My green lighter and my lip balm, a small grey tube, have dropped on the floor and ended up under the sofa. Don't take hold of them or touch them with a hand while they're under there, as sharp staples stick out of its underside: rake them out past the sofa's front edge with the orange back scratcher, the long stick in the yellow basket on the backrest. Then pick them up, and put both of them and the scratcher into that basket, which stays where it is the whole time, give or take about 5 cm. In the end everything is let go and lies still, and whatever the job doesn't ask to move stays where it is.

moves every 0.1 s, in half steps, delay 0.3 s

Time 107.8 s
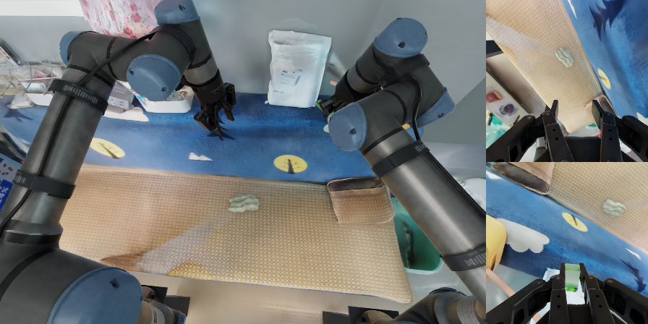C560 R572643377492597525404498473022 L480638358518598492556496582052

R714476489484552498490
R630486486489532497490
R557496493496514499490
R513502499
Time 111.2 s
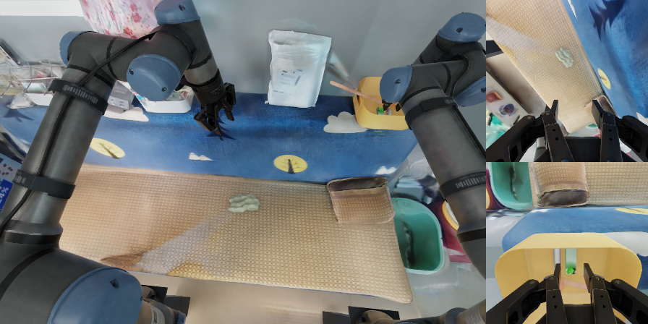C560 R616657391502599514401500510035 L480638358518598492556496582052

R499424484482500501500
R499446490487500501500
R499478496493500501500
R501490499
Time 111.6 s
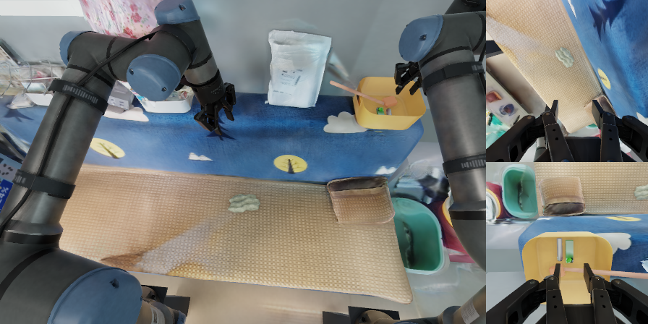C560 R616640389501600504401500510035 L480638358518598492556496582052

hold
hold
hold
hold
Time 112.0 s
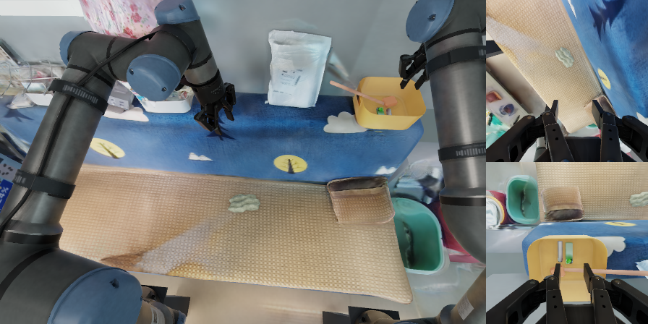C560 R616635388500600500401500510035 L480638358518598492556496582052

hold
hold
hold
hold
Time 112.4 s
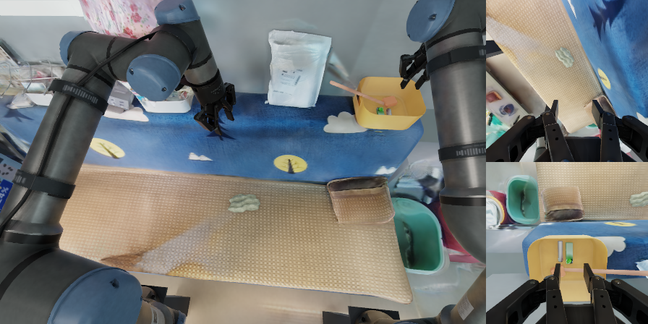C560 R616635388500600500401500510035 L480638358518598492556496582052

hold
hold
hold
hold
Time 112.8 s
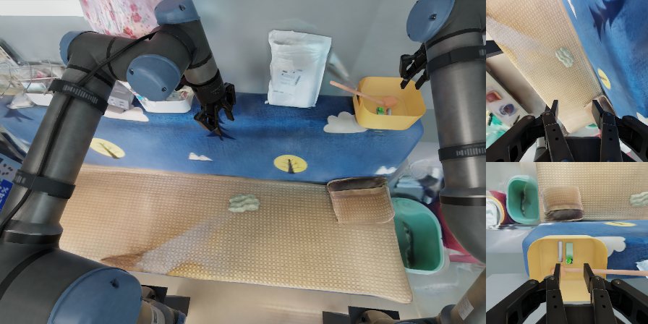C560 R616635388500600500401500510035 L480638358518598492556496582052

hold
hold
hold
hold
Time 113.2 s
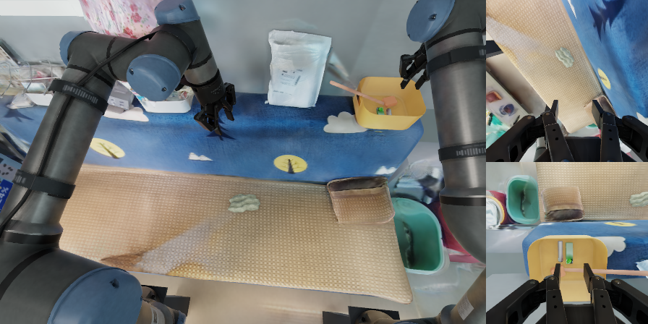C560 R616635388500600500401500510035 L480638358518598492556496582052

done
